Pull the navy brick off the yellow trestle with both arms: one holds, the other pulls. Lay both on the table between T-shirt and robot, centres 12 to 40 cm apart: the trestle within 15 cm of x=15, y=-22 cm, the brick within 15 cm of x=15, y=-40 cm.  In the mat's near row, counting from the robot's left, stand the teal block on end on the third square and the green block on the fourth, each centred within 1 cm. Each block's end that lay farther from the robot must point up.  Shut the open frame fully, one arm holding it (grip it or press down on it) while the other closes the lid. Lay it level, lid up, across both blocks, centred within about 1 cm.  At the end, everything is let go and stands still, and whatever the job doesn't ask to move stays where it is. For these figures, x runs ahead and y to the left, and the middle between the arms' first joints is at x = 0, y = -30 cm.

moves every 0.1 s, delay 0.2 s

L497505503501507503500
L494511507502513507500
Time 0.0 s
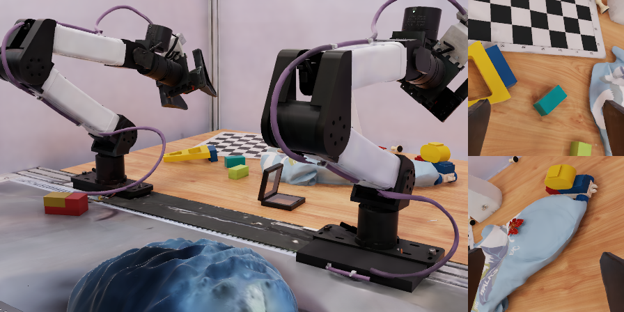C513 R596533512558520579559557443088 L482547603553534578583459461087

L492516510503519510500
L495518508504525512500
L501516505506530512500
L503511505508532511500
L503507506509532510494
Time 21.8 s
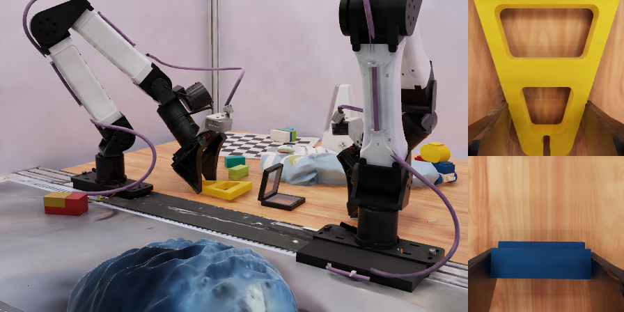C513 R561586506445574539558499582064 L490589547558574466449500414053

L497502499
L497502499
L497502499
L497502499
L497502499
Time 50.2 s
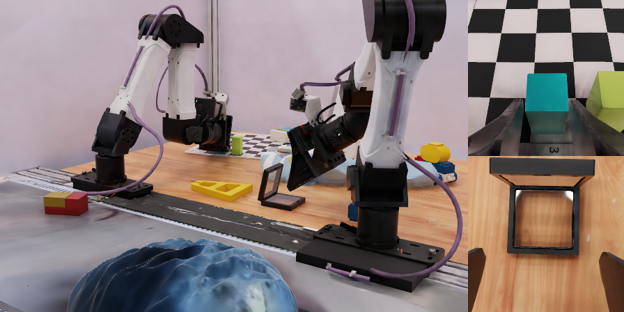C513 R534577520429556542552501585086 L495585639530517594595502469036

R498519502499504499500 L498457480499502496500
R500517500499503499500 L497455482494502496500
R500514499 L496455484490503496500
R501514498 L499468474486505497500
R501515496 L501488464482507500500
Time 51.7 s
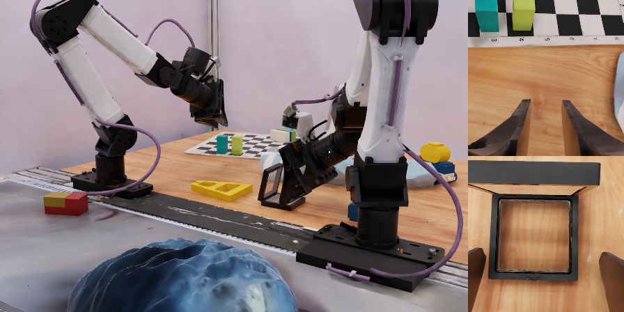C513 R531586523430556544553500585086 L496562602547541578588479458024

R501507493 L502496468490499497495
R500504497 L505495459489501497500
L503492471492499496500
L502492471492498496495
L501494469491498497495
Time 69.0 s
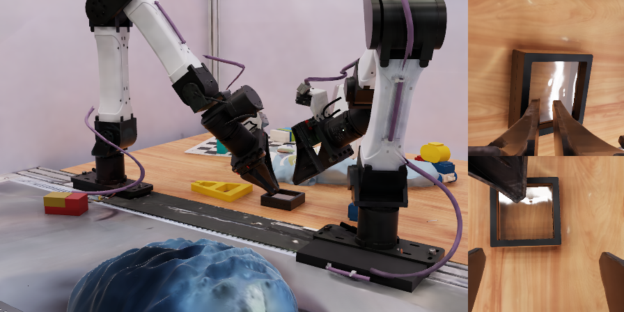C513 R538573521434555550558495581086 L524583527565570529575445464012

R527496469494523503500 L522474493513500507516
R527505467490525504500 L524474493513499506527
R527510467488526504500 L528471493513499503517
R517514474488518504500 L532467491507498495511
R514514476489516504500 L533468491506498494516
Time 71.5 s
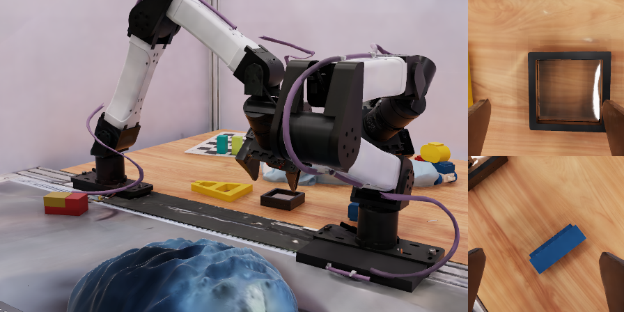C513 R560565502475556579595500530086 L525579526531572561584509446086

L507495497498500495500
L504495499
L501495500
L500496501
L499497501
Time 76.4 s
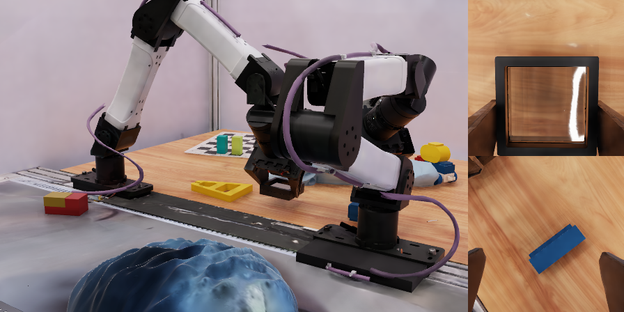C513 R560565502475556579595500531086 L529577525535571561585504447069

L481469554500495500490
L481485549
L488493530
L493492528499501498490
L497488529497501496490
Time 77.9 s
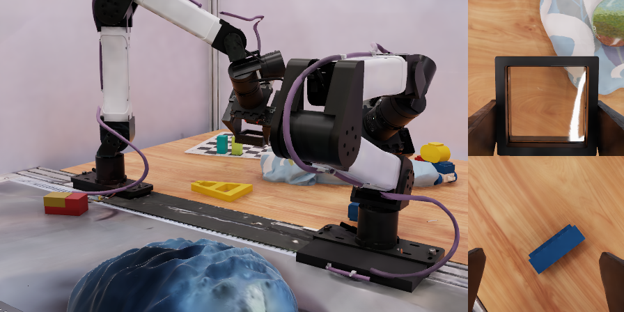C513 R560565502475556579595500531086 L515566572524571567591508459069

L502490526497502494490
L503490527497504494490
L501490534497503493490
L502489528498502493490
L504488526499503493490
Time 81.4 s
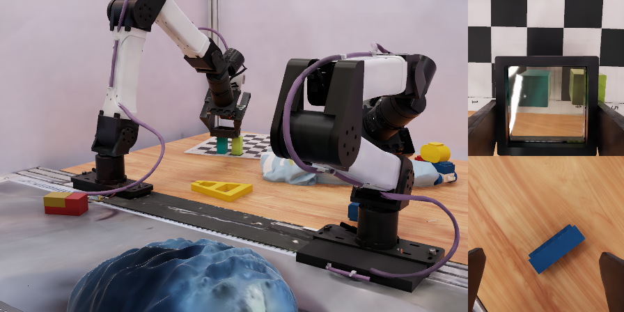C513 R560565502475556579595500531086 L498575637516573566595506471069

L509499502500503495490
L509499502500503495490
L509499502500503495490
L508499501500503496490
L506499501500502497490
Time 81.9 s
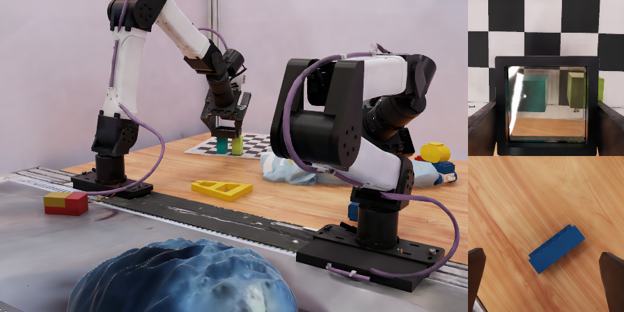C513 R560565502475556579595500531086 L499575637518572567595504470069

L504499500
L503498501
L501498501
hold
L500498501
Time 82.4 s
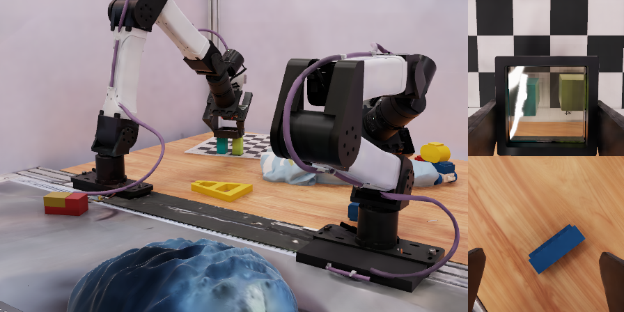C513 R560565502475556579595500531086 L501575637521572566595502468069

hold
L500498501
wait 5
L500498501501500500518
L500499501501500500518
L500498501501500500518
hold
hold
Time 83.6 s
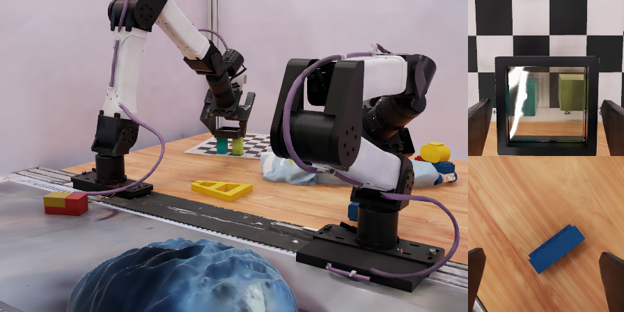C513 R560565502475556579595500531086 L501575637521572566595502468085

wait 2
L500492501
L500486500
L500476499
L500467498
L499450493
L497438486
L494440482
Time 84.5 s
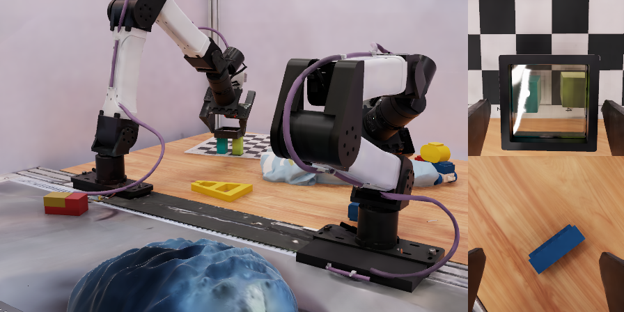C513 R560565502475556579595500531086 L501573637520573566595503468086

L494448480
L496470483
L497487486496500501500
L498496490496499501500
L500495493
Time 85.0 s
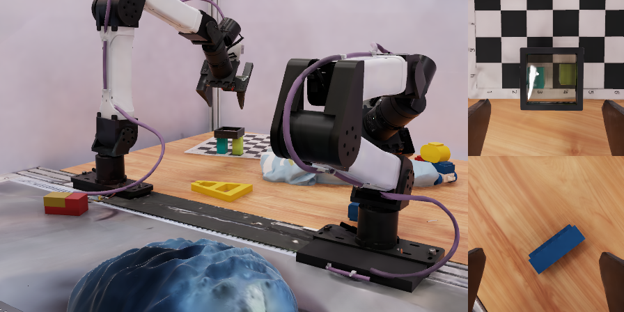C513 R560565502475556579595500531086 L499555634521570568595502468086

L502492495
L503491496
L504492497
L503495498
L501497498
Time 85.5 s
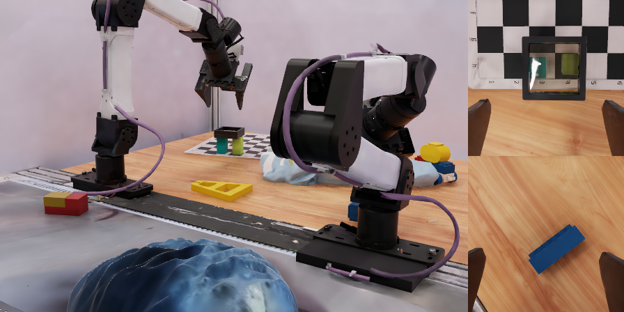C513 R560565502475556579595500531086 L498555632520572566595503468086

L500497500
L500497500
L500497501
L500497501
L500498501
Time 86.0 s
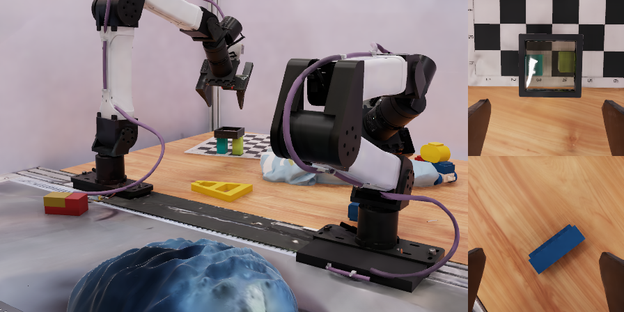C513 R560565502475556579595500531086 L499554632520573566595502469086

hold
hold
hold
hold
hold
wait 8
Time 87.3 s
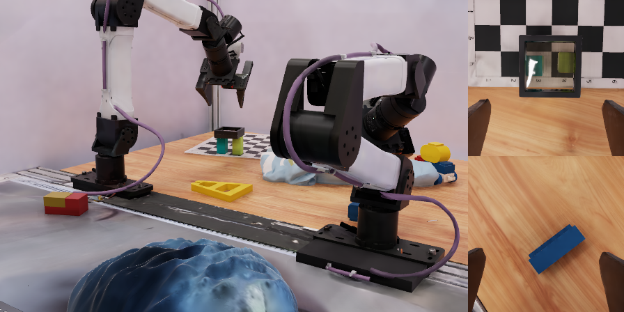C513 R560565502475556579595500531086 L499554632520572566595502469086

hold
hold
hold
hold
hold
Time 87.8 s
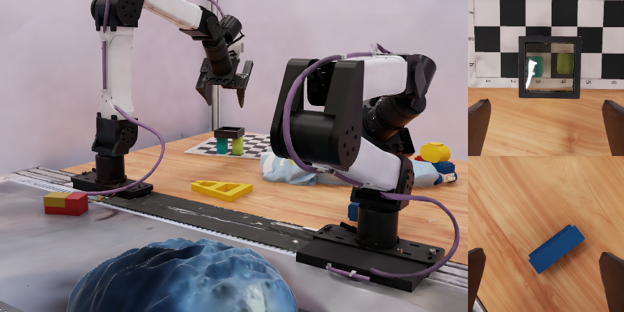C513 R560565502475556579595500531086 L499554632521572566595502469086

done
